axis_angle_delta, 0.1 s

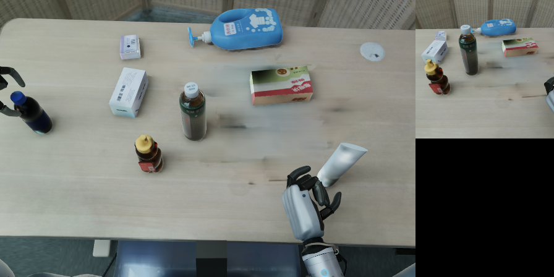R 262 -225 142, 59 -53 -61, 67 74 1, 69, tips -46 80 124, -60 139 133, -60 81 85, -71 68 75, -75 71 47. L 441 477 142, 9 -53 -84, 99 17 0, 72, tips -10 78 131, 2 141 140, 8 93 80, 28 73 79, 49 83 86. Camera 11 7 834, 45 2 -89, 4 -100 0

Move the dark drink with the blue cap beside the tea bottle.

right position: 0.0 0.0 0.0; gripper: 7.7; thumb: 0.0 0.0 0.0; index: 0.0 0.0 0.0
left position: 0.0 0.1 0.1; rotation: -0.07 -0.15 0.99 0.5; gripper: 2.7; thumb: -0.2 1.4 -1.3; index: 0.2 -2.0 -0.2
